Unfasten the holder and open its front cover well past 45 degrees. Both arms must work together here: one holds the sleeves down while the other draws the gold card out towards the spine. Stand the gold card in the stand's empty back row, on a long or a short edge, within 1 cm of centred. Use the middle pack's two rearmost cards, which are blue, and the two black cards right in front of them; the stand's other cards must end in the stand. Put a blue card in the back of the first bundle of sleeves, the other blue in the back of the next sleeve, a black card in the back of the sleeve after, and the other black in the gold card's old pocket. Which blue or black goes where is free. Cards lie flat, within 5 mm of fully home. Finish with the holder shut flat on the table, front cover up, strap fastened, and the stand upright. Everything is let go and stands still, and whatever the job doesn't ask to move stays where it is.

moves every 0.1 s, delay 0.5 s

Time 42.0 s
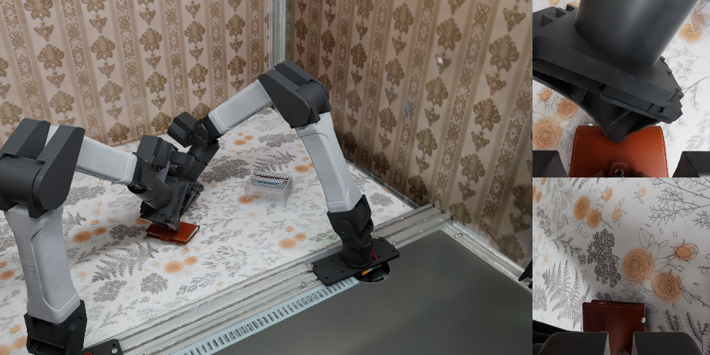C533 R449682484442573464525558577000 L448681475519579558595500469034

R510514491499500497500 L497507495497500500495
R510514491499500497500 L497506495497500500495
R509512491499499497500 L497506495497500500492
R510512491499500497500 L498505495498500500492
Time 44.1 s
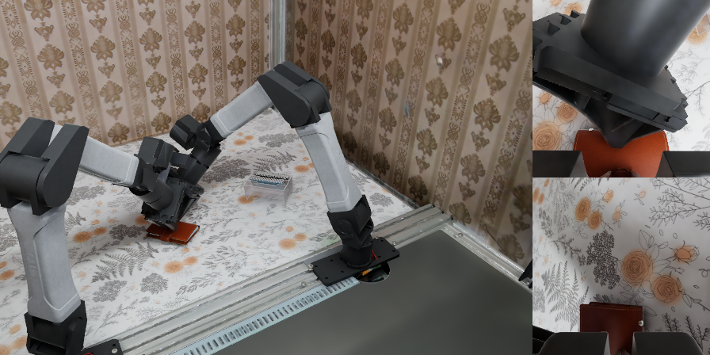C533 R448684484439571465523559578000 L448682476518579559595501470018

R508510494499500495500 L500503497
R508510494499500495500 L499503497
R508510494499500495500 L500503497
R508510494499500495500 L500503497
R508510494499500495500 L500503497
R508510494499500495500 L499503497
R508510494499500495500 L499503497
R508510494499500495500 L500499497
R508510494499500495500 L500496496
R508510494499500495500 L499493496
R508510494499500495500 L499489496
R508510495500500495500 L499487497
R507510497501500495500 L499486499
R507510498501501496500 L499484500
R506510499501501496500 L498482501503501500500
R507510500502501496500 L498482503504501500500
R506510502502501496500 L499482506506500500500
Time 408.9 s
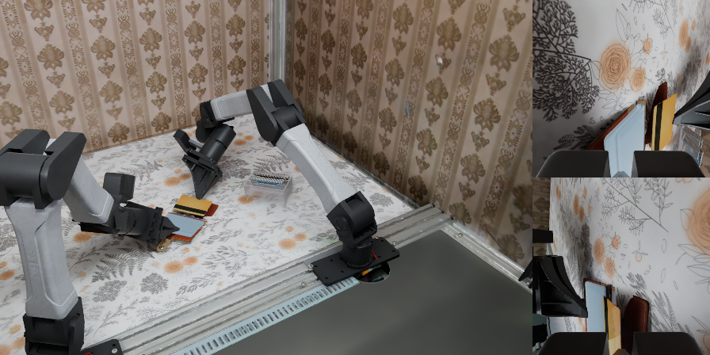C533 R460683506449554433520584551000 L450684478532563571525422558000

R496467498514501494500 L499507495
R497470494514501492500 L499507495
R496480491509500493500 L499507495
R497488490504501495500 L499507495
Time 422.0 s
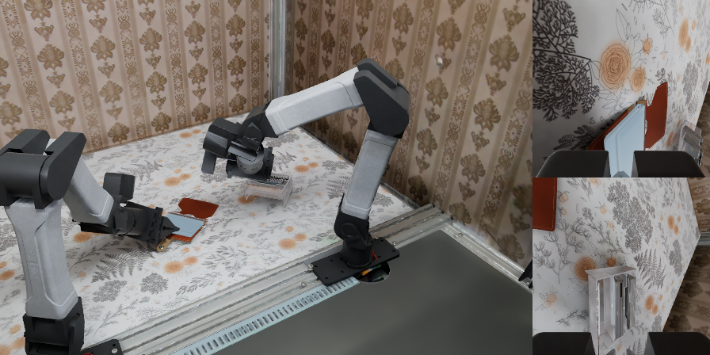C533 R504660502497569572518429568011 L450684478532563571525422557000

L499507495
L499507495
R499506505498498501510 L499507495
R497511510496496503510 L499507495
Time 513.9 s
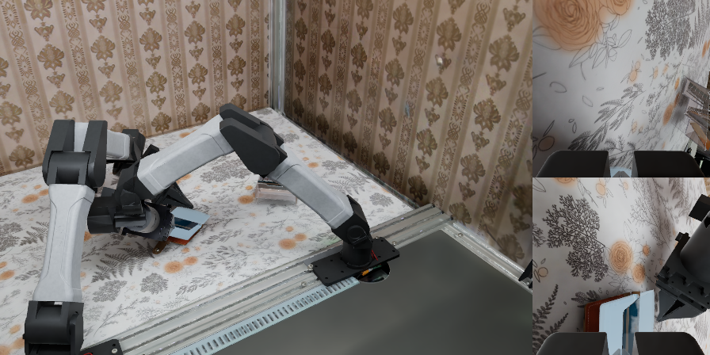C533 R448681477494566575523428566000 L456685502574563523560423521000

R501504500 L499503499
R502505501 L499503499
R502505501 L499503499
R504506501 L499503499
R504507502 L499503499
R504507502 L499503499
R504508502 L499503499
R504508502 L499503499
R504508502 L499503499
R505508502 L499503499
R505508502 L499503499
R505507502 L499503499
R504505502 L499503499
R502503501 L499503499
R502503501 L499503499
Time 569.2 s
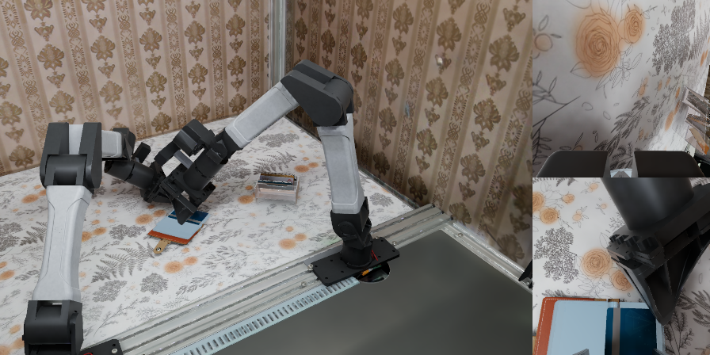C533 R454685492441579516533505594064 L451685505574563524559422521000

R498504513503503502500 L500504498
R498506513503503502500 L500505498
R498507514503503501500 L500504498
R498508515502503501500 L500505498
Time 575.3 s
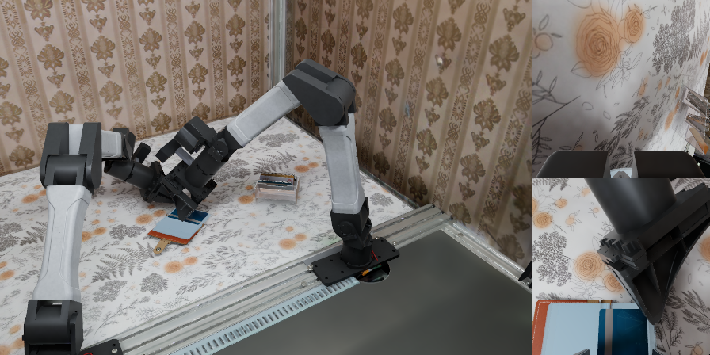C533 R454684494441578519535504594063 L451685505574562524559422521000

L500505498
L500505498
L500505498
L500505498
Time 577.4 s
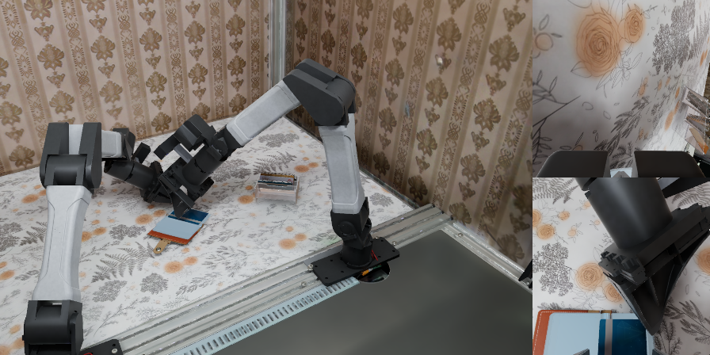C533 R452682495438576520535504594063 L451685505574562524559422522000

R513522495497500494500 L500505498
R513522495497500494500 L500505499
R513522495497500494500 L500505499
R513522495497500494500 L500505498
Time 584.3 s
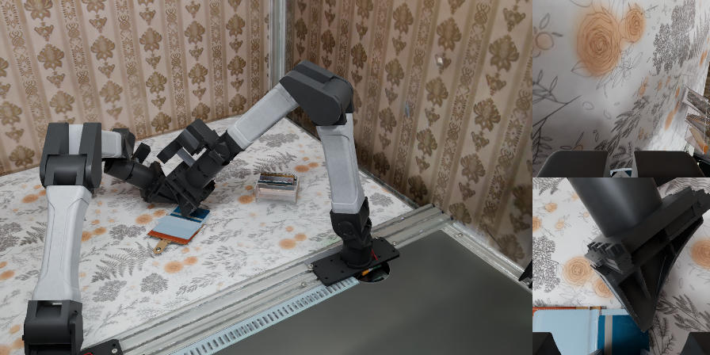C533 R454685497439576523537502593038 L451685505574562524558422522000

R492474504502500505495 L500505499
R491474504502500506490 L500505499
R491474504503500506490 L500505499
R491474504503500506490 L500505499
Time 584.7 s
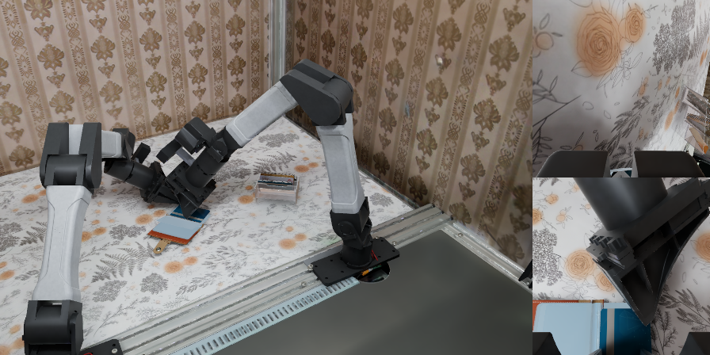C533 R456685495443580519536503593038 L451685505575562524558422522000

R490474504503500506491 L500505499
R490475504503500506490 L500504499
R488475506503500507495 L500505499
R488478505503500506495 L500505499
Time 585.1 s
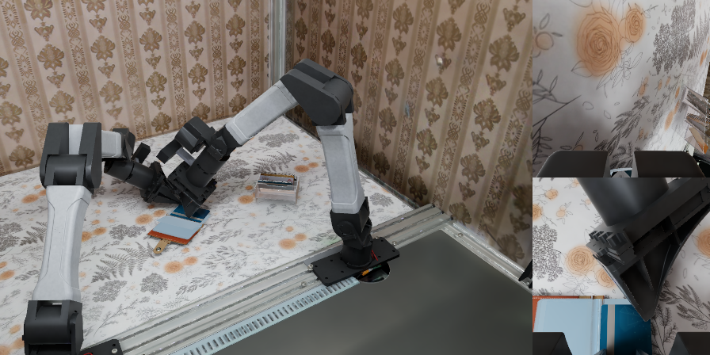C533 R456685495444581518536504593024 L451685505575562524558422522000

R492486504502500504500 L500505499
R497496502 L500505499
R501502500 L500505499
R501503500 L500505499
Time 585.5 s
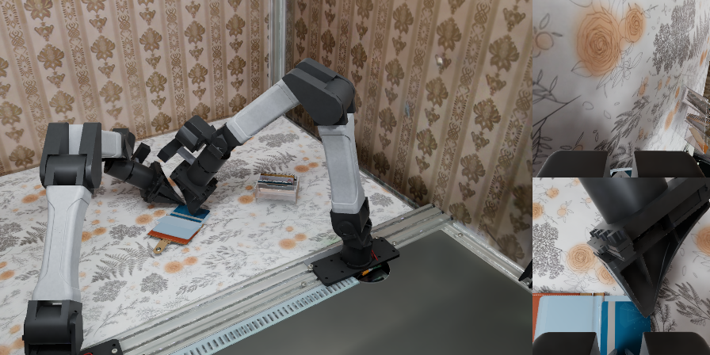C533 R457683495444581518535504593006 L451685505575562524558422522000

R499503495497500503500 L500504499
R498504490493501506500 L500505499
R499506485490501509500 L500504499
R504510480488501508500 L500505499
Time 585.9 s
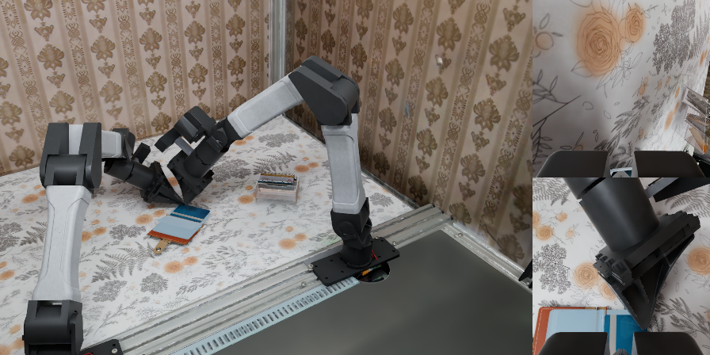C533 R454678496440577520535504594000 L451685505575562524558422522000

R506511480487501507500 L500505499
R506510483488501506500 L500505499
R506509486489501505500 L500505499
R507510491492501502500 L500505499
R508512494495501500500 L500505499
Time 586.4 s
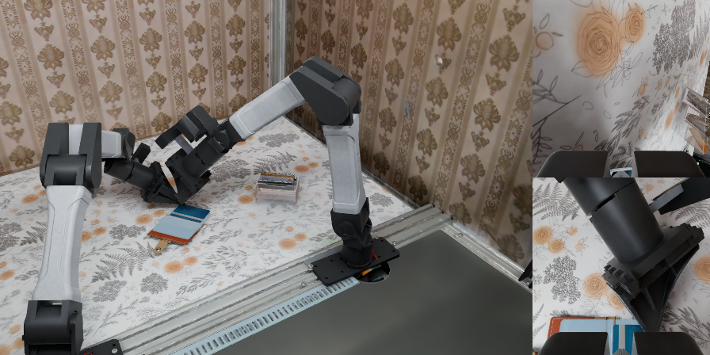C533 R451677494433572517535511593000 L451685505575562524558422522000

R508513497497501499500 L500505499
R509515498497501498500 L500505499
R510516498498501497500 L500505499
R510518499498501497500 L500505499
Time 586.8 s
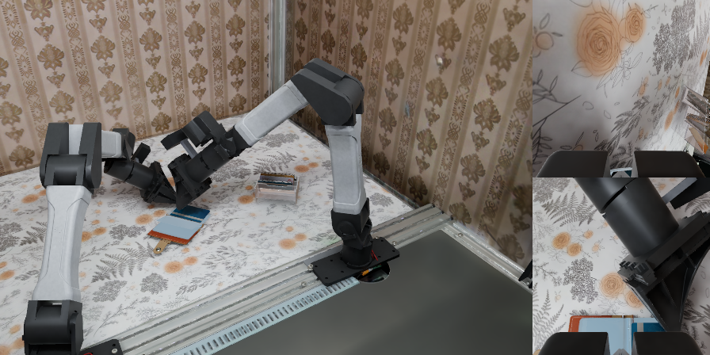C533 R450678490427568510533523591000 L451685505575562524558422522000

R510518499498501497500 L500505499
R510518499498501497500 L500505499
R510518499498501496500 L500505499
R511518498498501496500 L500505499
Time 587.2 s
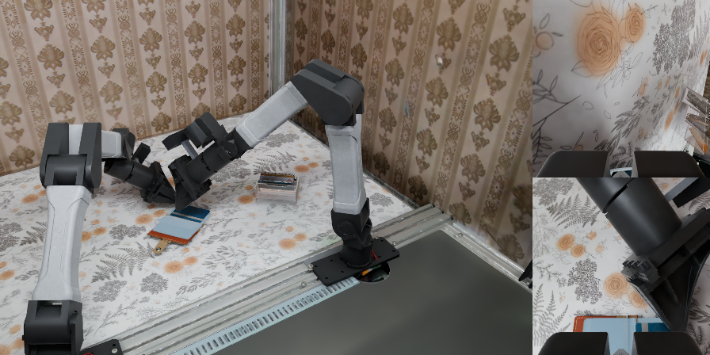C533 R449678489426566509533525591000 L451685505575562524558422522000

R511517498497501496500 L500505499
R511517498497501496500 L500505499
R509514499498500496500 L500505499
R505511500499500497500 L500505499
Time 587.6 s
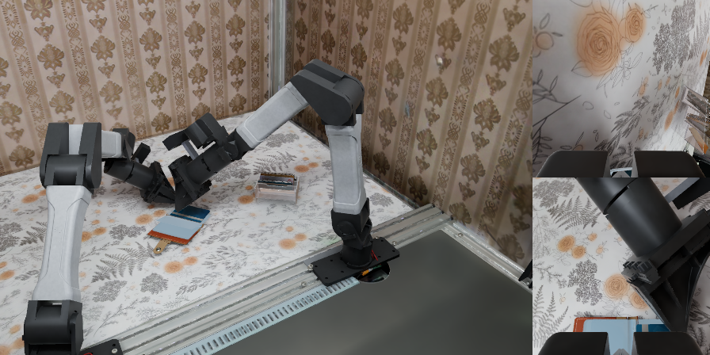C533 R449678489425565509533525591000 L451685505575562524558422522000

R503508499 L500505499
R503507499 L500505499
R502504500 L500505499
L500505499
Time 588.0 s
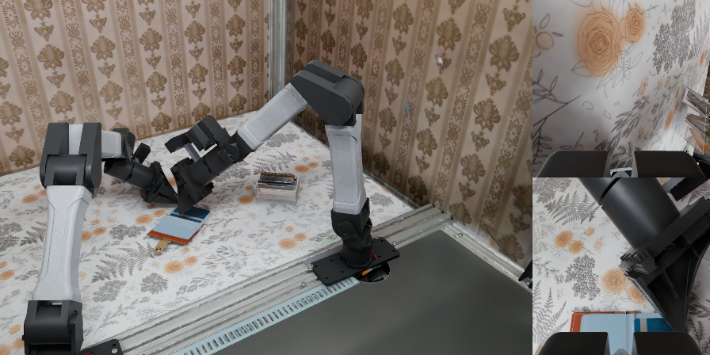C533 R451680489426567509534526591000 L451685505575562524558422522000

L500505499
L500505499
L500505499
R500501500 L500505499
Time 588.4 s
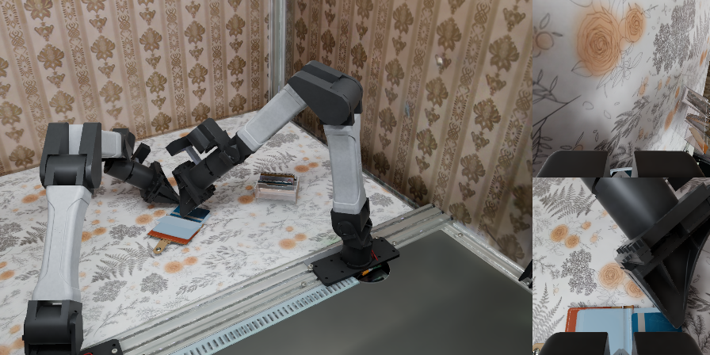C533 R452682488427568508534526590000 L451685505575562524558422522000

R500503500 L500505499
R500504500 L500505499
R500504500 L500505499
R499503501 L500505499
R498502501 L500505499
R498502501 L500505499
R499503501 L500505499
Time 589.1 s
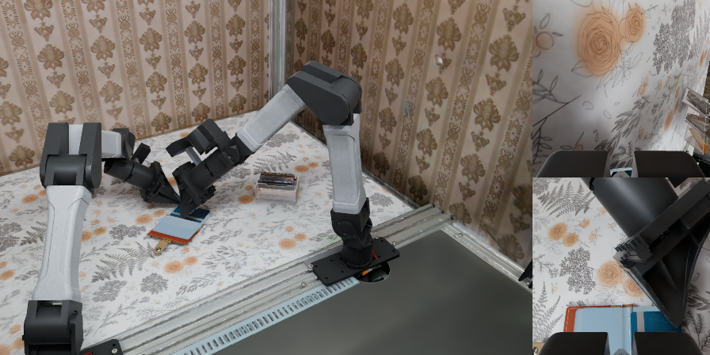C533 R452683488428568508535526590000 L451685505575562524558422522000

R499503501 L500500498
R499503501 L500495497
R500504501 L499492497
R500505500 L498488498
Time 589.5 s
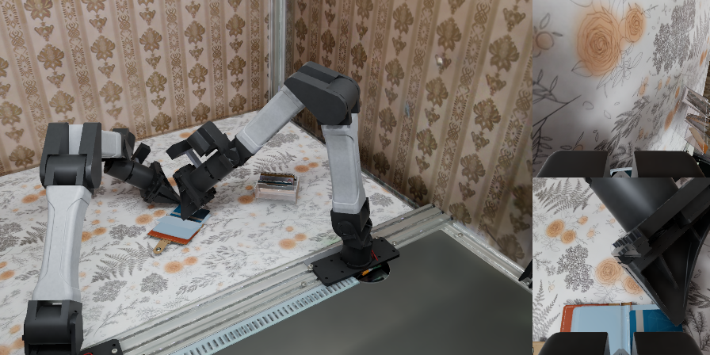C533 R452684488428569508535526590000 L451685505575562524558422522000

R500505500 L498484498
R501505500 L497480501503501503500
R501505500 L497477504504501503500
R501505500 L496473506506501503500
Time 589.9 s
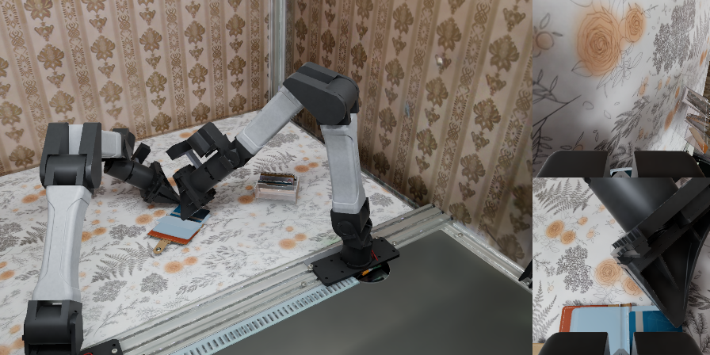C533 R452685489427568508535526590000 L451685505575562524558422522000

R501505500 L497473509507500502500
R501505499 L497473511509500502500
R502505499 L494471506509496502530
R502505499 L491468500508492502530
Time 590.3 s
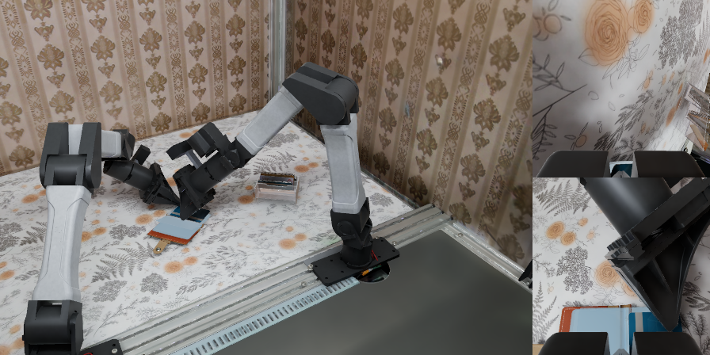C533 R452685489427568508534526590000 L450685502575563521558423526000

R502505499 L488467493506488503524
R502505499 L485473490503485504500
R502505499 L484472490502484503500
R502505499 L485470488502483503500
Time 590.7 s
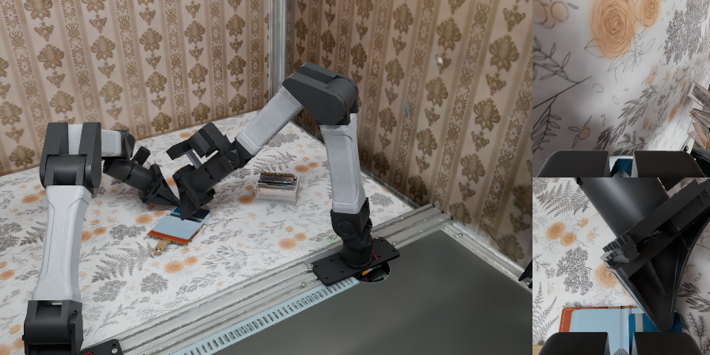C533 R451685489427567508534526590000 L450685501574564520559423527003

R502505499 L487469486503479502500
R503504499 L489467485504475502500
R503504499 L492467481503472501500
R503504499 L494466481503471500500
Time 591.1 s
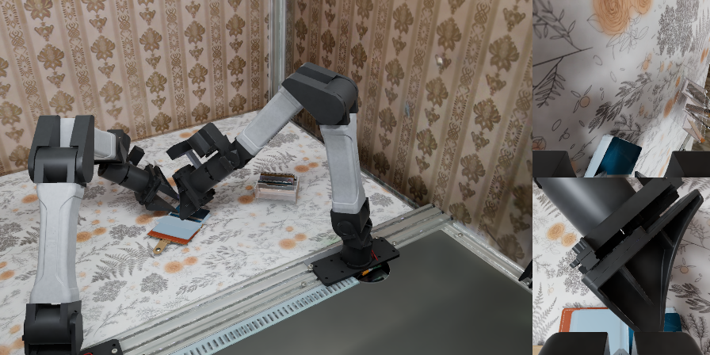C533 R451685489426567508534526590000 L449682496572564527558424529028

R503504499 L495466480504470499500
R503504499 L497465481505470498500
R503504499 L501466484505471497500
R503504499 L501463493508472497500
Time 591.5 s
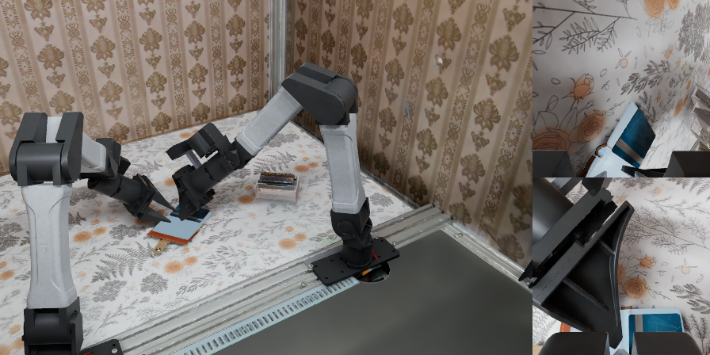C533 R451685489426567508533527590000 L447683489564568537555426539028

R503504500 L503461503509480496500
R503503500 L506465506509486494500
R503503500 L509468508510491493500
R503503500 L510467509510495493500
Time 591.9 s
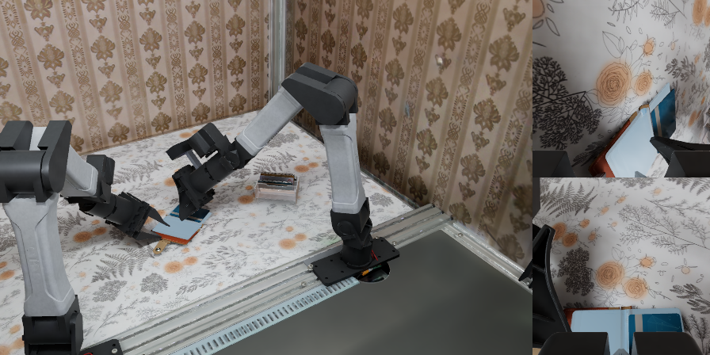C533 R451685489426567508533527590000 L443684474544573552544432558029

R502503500 L511470509510497494500
R503503500 L513473509509499494500
R503503500 L513475509509499494500
R503503500 L514478508508499494500
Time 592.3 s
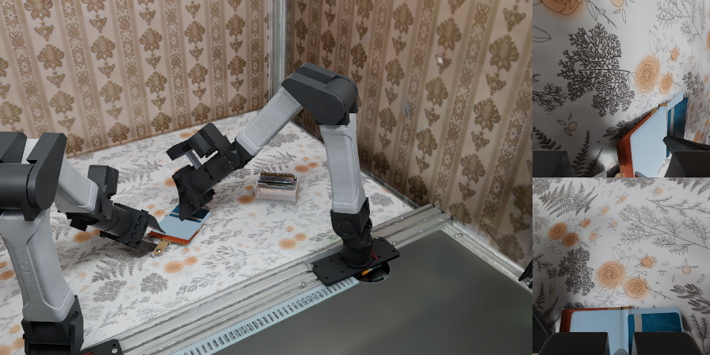C533 R451685489426567507533527590000 L442685470529575560534434567028

R503503501 L516481507508499494500
R503503501 L516484506507500494500
R503503500 L516485505505500494500
R502503500 L515485504504502494500
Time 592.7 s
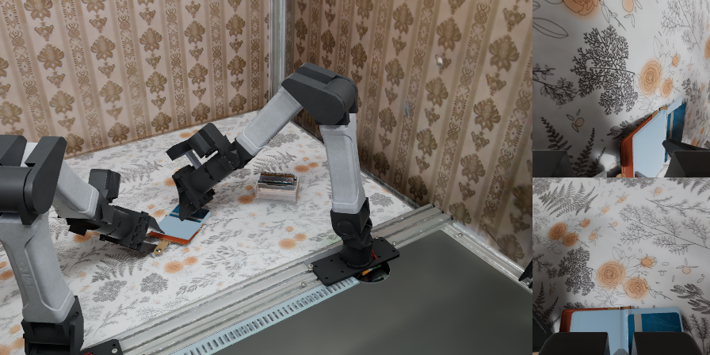C533 R451685489426567507533527590000 L442685470525574563530433568028

R502503500 L516485503504503495500
R503503500 L516485503503504495500
R503503500 L516485502503504495500
R503503500 L516484503504504495500
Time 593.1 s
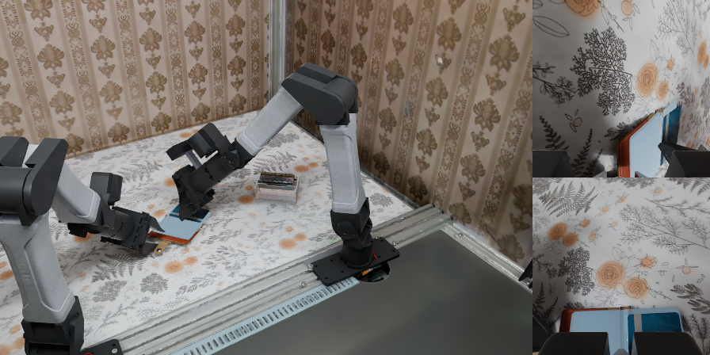C533 R451685489426567507533527591000 L442685471522571567526430566029

R503503500 L516484502504505495500
R503503501 L516485502503505495500
R503503501 L516485502503505495500
R503503500 L516484502504505495500
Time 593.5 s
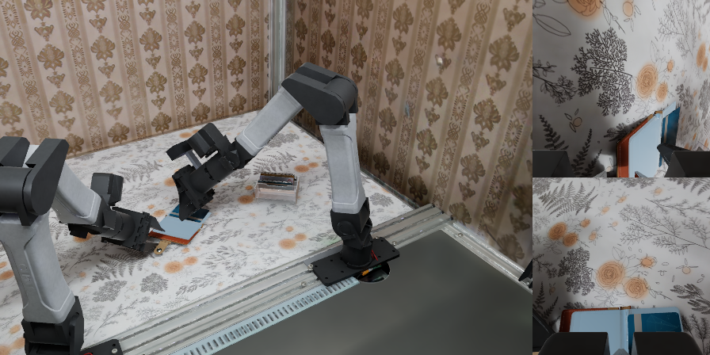C533 R451685489426567507533527591000 L442685471521571567525429566029

R502503500 L516484502504505495500
R502503500 L516485502503504495500
R503503500 L516484502503504495500
R503503500 L516484502504505495500
R503503500 L516484503504505495500
R503503500 L516485502503505495500
R500500500500500500500 L500500500500500500500
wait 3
R500501500 L501495500
R500502500 L501492500
R500503500 L501487500
R501504500 L501482502
R501504501 L501478502
R501505501 L502474503503501500500
R501505500 L506474506505502498500
R501505500 L509475509508503497500
R501505500 L512476510509503496500
R501505501 L515477510509504495500
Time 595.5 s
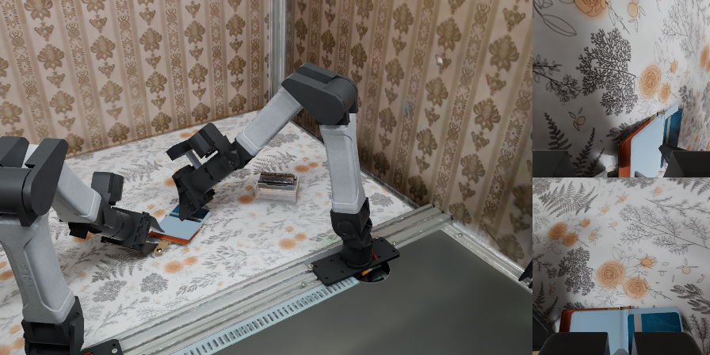C533 R451685489426567507533527591000 L442685470520573566524431568028

R501505500 L518477510509504494500
R501505500 L520478510508504493500
R500500500 L500500500500500500500
L500500500500500500500
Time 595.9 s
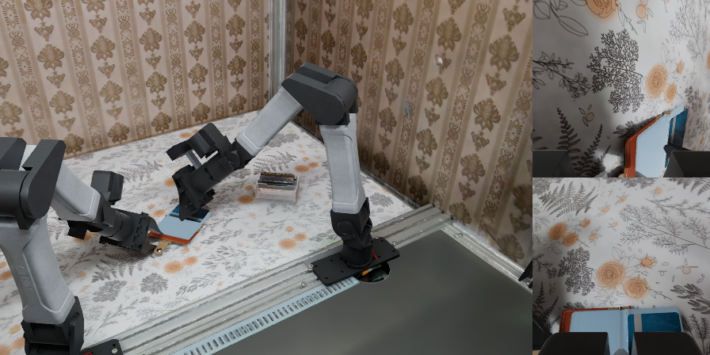C533 R451685489426567507533527591000 L441685469519575564525434571028

hold
hold
L500496497
L499492494
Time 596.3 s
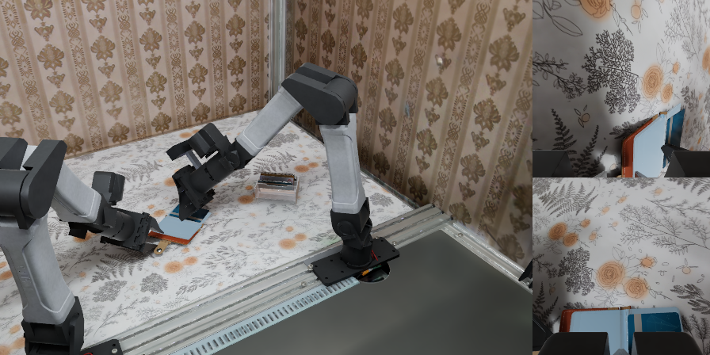C533 R451685489426567507533527591000 L442685470518573566525432569028

L498489491
L498485489
L499481490
L500477493503502499500
L502473497504502498500
L503469499506503497500
L504465501507503497500
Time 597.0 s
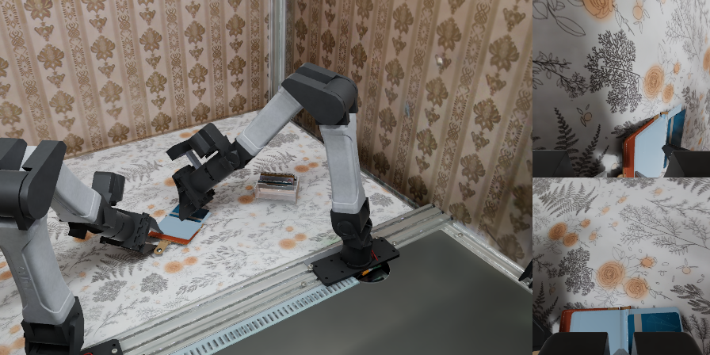C533 R451685489426567507533527591000 L441685469518574565525432569028

L504461504509503496500
L505461509510502496500
L505462514512502495500
L505463516512502495500
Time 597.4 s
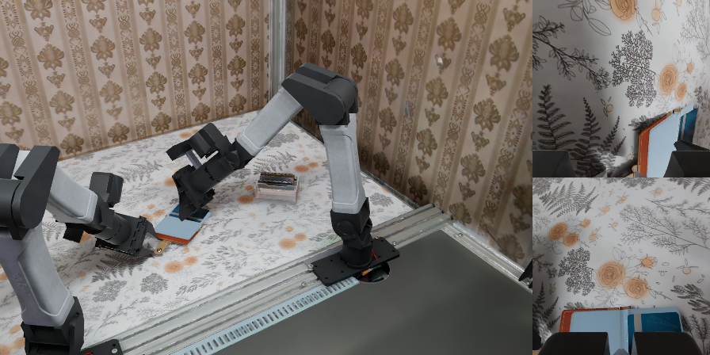C533 R451685489426567507533527591000 L440685464515578561526438574028

L506463516512502495500
L506463516513502495500
L506463516513502495500
L505467515511502496500
